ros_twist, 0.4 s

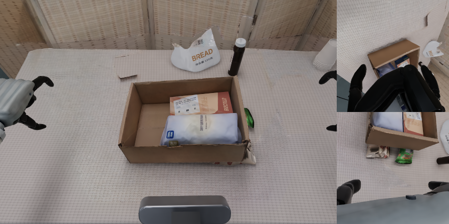R 339 -316 294, 32 40 -86, 93 3 36, 95, tips -7 82 137, -13 160 139, -19 80 84, -35 83 78, -48 85 62. L 362 340 255, 36 -50 -79, 88 -11 47, 95, tips 35 75 134, 49 156 136, 34 80 72, 52 83 65, 65 78 56. Camera 12 11 713, 59 4 -81, 3 -100 -3

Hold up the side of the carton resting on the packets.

right_twist: {linear: {x: 0.041, y: 0.005, z: -0.047}, angular: {x: -0.02, y: 0.09, z: 0.02}}
right_gripper: {position: 0.095}
right_thumb: {thumb_x: 0.000, thumb_y: 0.000, thumb_z: 0.000}
right_index: {index_x: 0.000, index_y: 0.000, index_z: 0.000}
right_middle: {middle_x: 0.000, middle_y: 0.000, middle_z: 0.000}
right_ring: {ring_x: 0.000, ring_y: 0.000, ring_z: 0.000}
right_little: {little_x: 0.000, little_y: 0.000, little_z: 0.000}
left_twist: {linear: {x: 0.030, y: -0.139, z: -0.021}, angular: {x: 0.14, y: 0.07, z: -0.23}}
left_gripper: {position: 0.086}
left_thumb: {thumb_x: -0.001, thumb_y: 0.005, thumb_z: -0.002}
left_index: {index_x: 0.001, index_y: -0.005, index_z: 0.001}
left_middle: {middle_x: 0.000, middle_y: 0.000, middle_z: 0.000}
left_ring: {ring_x: 0.000, ring_y: 0.000, ring_z: 0.000}
left_little: {little_x: 0.000, little_y: 0.000, little_z: 0.000}
